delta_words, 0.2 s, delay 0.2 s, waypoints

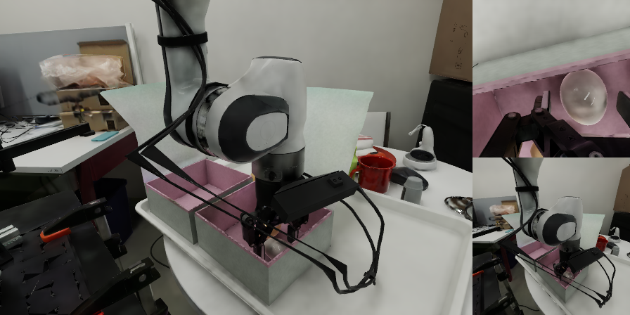R 55 360 393, -1 100 0, -88 -1 -47, 67. Camera 390, -2 39 92, 100 6 0

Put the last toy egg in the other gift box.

R left 16 up 58 away 30 cw 1 open 1
